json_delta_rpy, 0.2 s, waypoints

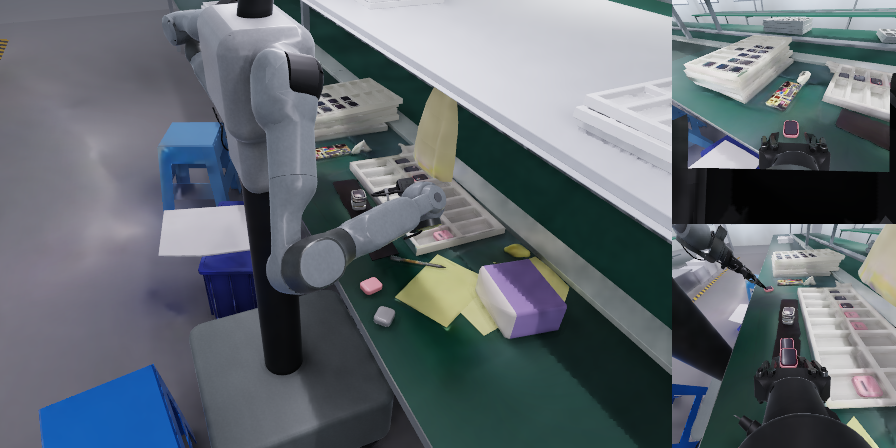R 279 -97 52, 3 70 -72, 100 -5 -1, 42. L 171 355 38, 63 30 -72, 42 -91 0, 65. Camera -251 -1084 878, 30 75 -59, 93 -37 0

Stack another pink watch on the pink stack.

{"right": {"position": {"x": -0.6, "y": 42.4, "z": -3.9}, "rotation": {"roll": 0.6, "pitch": -0.3, "yaw": 0.7}, "grip": 0.28}, "left": {"position": {"x": 21.3, "y": 11.3, "z": -18.2}, "rotation": {"roll": 0.3, "pitch": -0.7, "yaw": 0.0}, "grip": 0.74}}
